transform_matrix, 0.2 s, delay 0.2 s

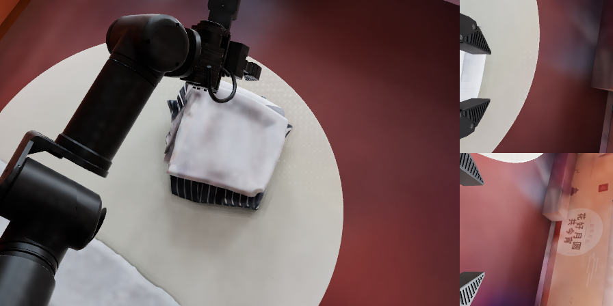R 478 -340 176, 77 21 -60, 26 -97 -1, 108. L 684 198 127, 41 3 -91, 7 -100 0, 62. Camera 200 32 957, 35 12 -93, 33 -94 0
right matrix: 0.578 0.258 0.774 0.478 0.146 -0.966 0.213 -0.340 0.803 -0.010 -0.596 0.176; gripper: 0.108
left matrix: 0.908 0.070 0.412 0.684 0.064 -0.998 0.027 0.198 0.413 0.002 -0.911 0.127; gripper: 0.062

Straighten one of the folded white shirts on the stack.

left matrix: 0.884 0.071 0.461 0.710 0.063 -0.997 0.033 0.186 0.462 0.000 -0.887 0.099
